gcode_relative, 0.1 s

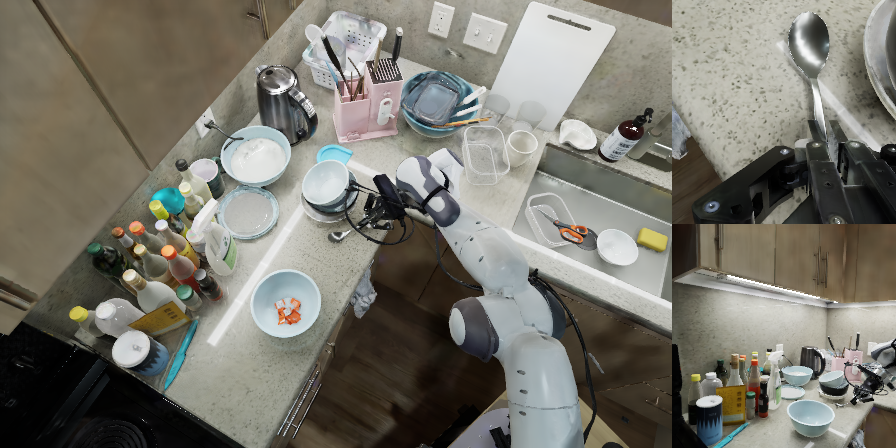R 729 -240 168, 26 66 -71, 96 -26 12, 10. Camera 317 216 1331, 36 -30 -89, -64 -77 0

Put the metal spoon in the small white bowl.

G91 G1 X0.0 Y0.0 Z0.0 A0.0 B0.0 C0.0 S0.2
